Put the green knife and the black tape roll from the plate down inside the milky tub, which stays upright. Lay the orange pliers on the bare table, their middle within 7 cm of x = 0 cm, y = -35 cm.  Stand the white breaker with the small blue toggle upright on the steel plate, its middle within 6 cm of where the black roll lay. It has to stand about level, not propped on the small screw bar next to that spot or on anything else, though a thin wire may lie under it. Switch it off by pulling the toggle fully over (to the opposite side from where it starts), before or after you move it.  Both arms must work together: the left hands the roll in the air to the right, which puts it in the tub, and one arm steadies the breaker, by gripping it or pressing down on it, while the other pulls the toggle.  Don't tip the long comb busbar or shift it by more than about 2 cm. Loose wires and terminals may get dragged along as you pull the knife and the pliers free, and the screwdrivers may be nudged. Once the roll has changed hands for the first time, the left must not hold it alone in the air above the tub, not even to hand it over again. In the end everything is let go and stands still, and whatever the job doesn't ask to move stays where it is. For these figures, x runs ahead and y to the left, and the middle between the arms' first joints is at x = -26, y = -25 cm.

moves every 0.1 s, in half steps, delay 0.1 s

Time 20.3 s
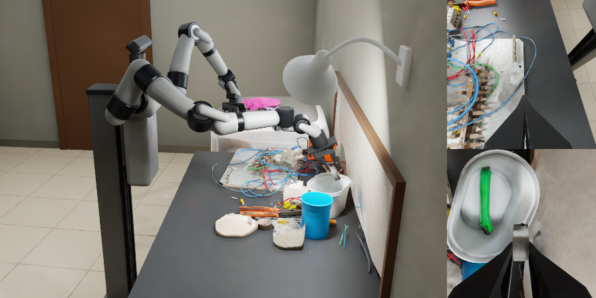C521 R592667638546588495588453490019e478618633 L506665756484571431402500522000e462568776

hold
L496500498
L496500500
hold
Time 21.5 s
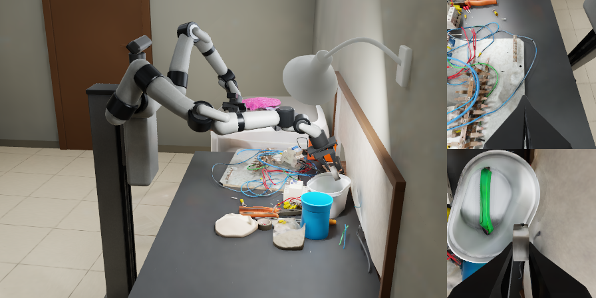C521 R592668638547588495588453490019e478619634 L506664756484571431402500522000e461568777

R501606506
R496608500
R497586506
R501548512
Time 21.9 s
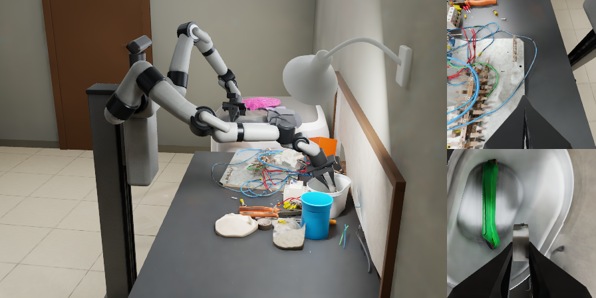C521 R591685637546589494588454489019e479624639 L506664756484571431402500522000e461568777

R506524513
R505512509
R501508506
R500504504500498498514
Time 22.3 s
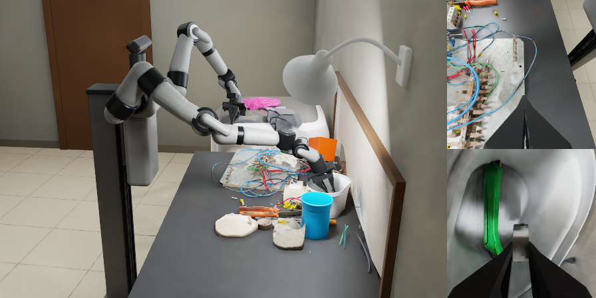C521 R592690638547588495588453489019e481625643 L506664756484571431402500522000e461568777

R502502502500498498512
R502502502500500498511
hold
hold
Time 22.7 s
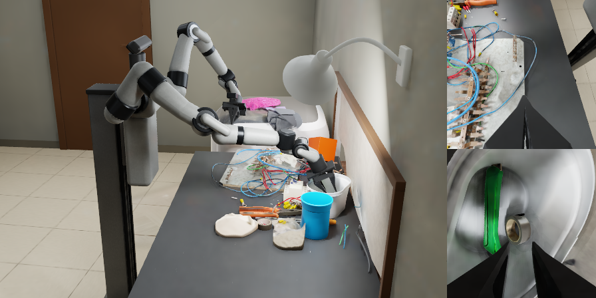C521 R592690639547588495588453490029e481625643 L506664756484571431402500522000e461568777

hold
hold
hold
hold
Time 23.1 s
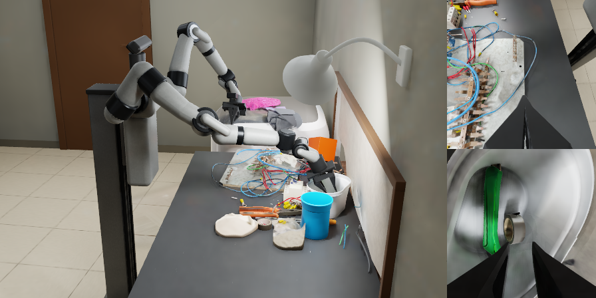C521 R592690639547588495587452490029e481625643 L506664756484571431402500522000e461568777

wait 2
R500486498
R500472500
R500428498
R501388492500500500500
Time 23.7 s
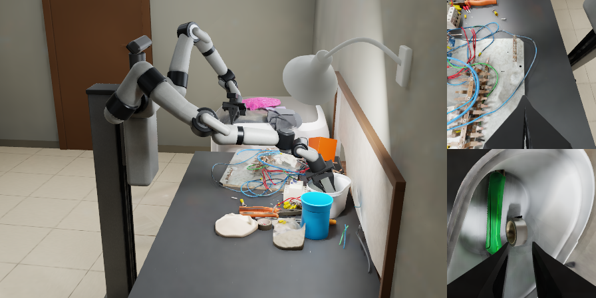C521 R591688641547588496588453490029e480624640 L506664756484571431402500522000e461568777

R490386497490486499506
R474410503482476500506
R448456518474460503514
R434482520466452504511
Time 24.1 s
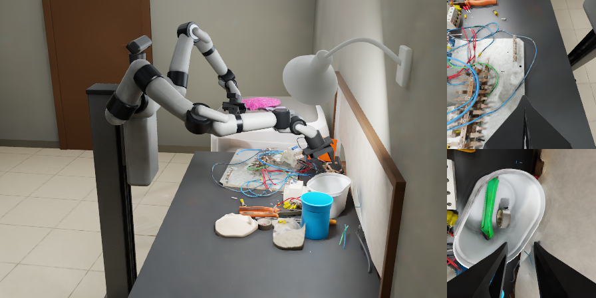C521 R589668644549587495587451507036e475618629 L506664756484571431402500522000e461568777

R426500522460444506517
R428504526460442504512
R433502528460442502517
R433508530460442500512
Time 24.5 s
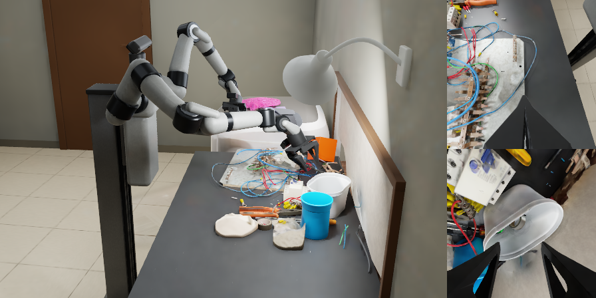C521 R574670652549587492577462552056e468614618 L506664756484571431402500522000e461568777

R433514532460442500517
R434516536460442500512
R437516533462442500516
R440516535464444502511
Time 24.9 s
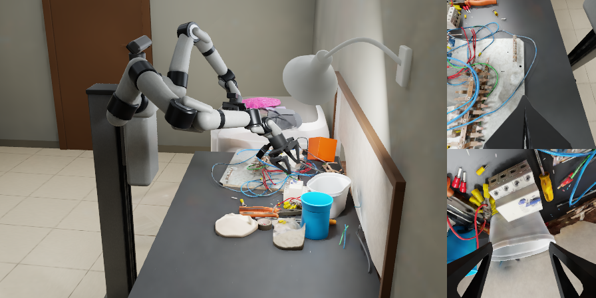C521 R559675659552585489547482586076e463609613 L506664756484571431402500522000e461568777

R456512523472460501511
R470506517480472498506
R489498505490486497500
R496496500496494500500
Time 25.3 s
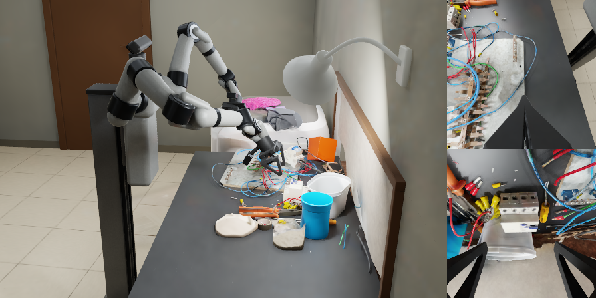C521 R551678665554583488524498597088e462606613 L506664756484571431402500522000e461568777

R504494496
R504492498
R502492500
R502494500
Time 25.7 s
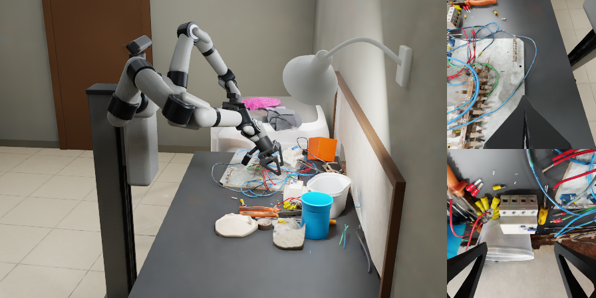C521 R550679665554583489522499598088e461606613 L506664756484571431402500522000e461568777

R502496498
R502496498
R502496500
R502496498
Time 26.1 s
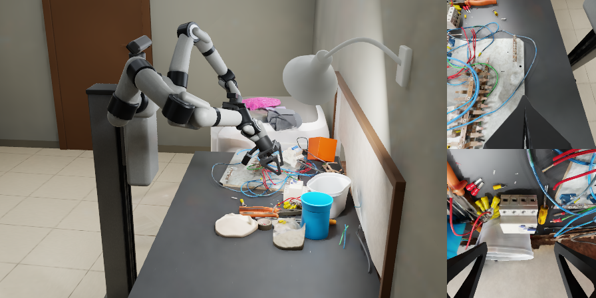C521 R550678665554583489521499598088e461606613 L506664756484571431402500522000e461568777

hold
hold
hold
hold
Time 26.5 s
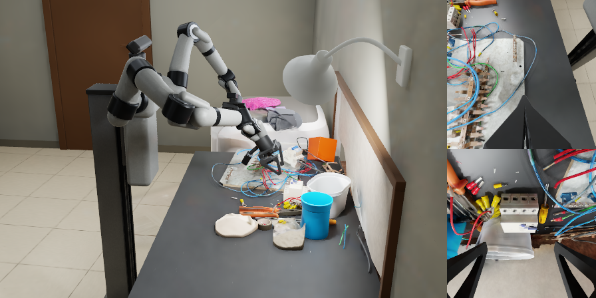C521 R550678665554583488522500598088e462606613 L506664756484571431402500522000e461568777

R506516499
R512532497
R523564493
R526590501
R524590501502500502500
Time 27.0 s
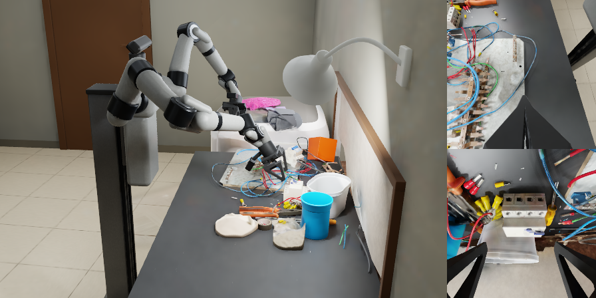C521 R554685662555582487523500597088e463609614 L506664756484571431402500522000e461568777

R519578504
R517554508
R515540508
R500534504
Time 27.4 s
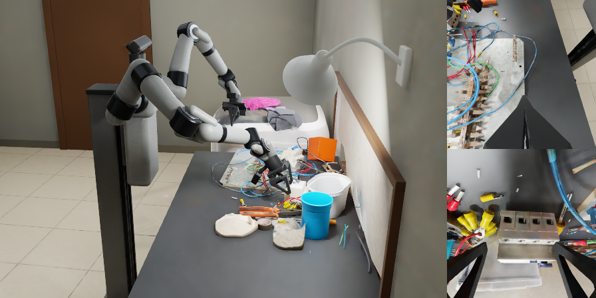C521 R560696661556582488523499597088e467617618 L506664756484571431402500522000e461568777

R488532501
R482532500499500506460
R482532498499500506460
R481532494499500506460
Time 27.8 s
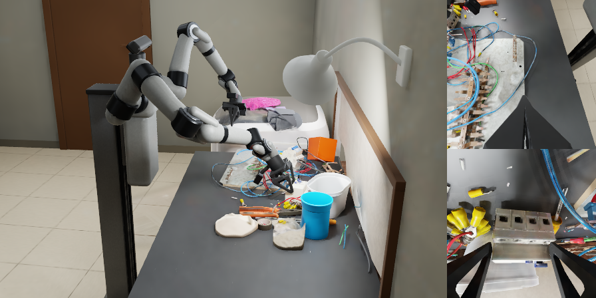C521 R562696663557581489522498597066e468618620 L506664756484571431402500522000e461568777

R479530494497500506460
R480526498499500506460
R480526498499500506473
R482526502499498506492
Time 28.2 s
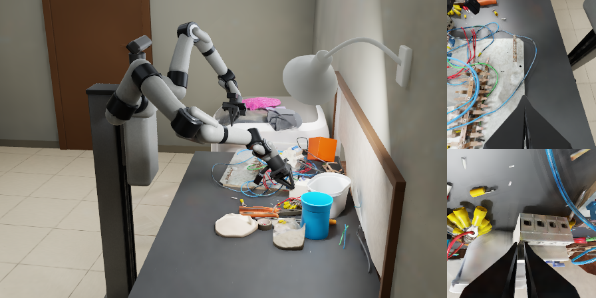C521 R562696662557581488523498597004e467619620 L506664756484571431402500522000e461568777

R482526502499498506500
R482526502
R482524500
R484524500
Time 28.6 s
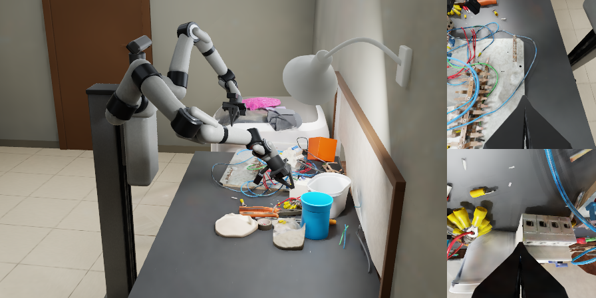C521 R562696662557581488523498597000e467618619 L506664756484571431402500522000e461568777

R482524502
R484524500
R484524500
R484524502
R484524500
R484524500
R484524500
R484524500
R484524500
R484524500
R484524500
R484524500
R484524502
R484524500
R478508502499500506514
R472494505499500506506
R478482517499506506530
R495470531500510502525
R510466539500512500540
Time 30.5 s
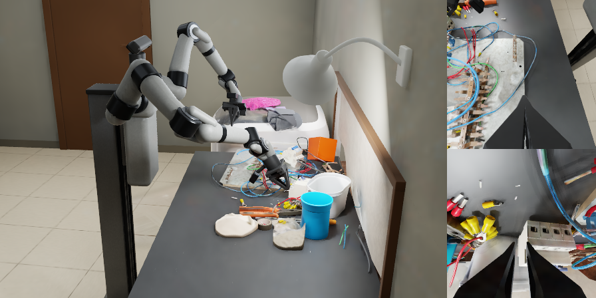C521 R557696662552584485526501597021e467618619 L506664756484571431402500522000e461568777

R516468551502512500538
R517474546502512498540
R514478533502512498533
R510488515500508500519
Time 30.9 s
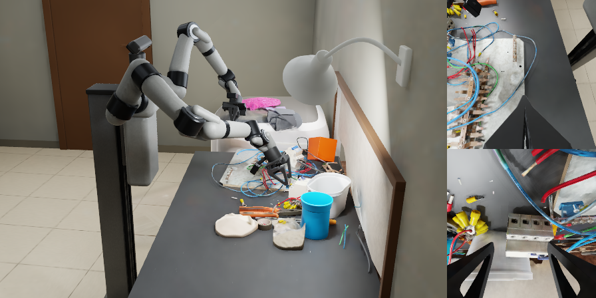C521 R558692670551584482532501595076e470618622 L506664756484571431402500522000e461568777

R509490505502504500507
R506492501
R506492501
R504492502
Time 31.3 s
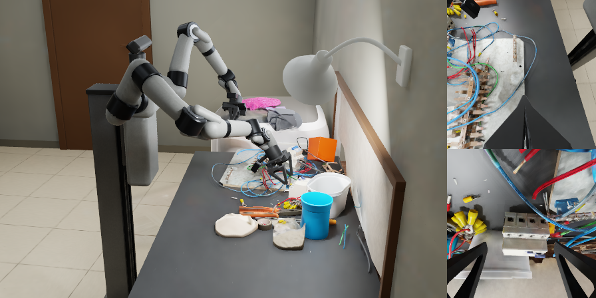C521 R559691671550585481535501594088e470618624 L506664756484571431402500522000e461568777

R504492502
R504494502
R504494502
hold
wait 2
